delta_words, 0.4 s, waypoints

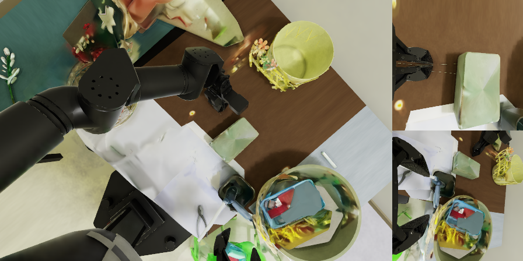R 140 642 -286, 34 82 46, 78 3 -63, 92. L 107 825 147, 23 94 -26, -74 0 -67, 2. Camera 840, 0 100 7, 100 0 0

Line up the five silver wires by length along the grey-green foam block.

L right 1 down 1 near 2 tipaway 0 close 2
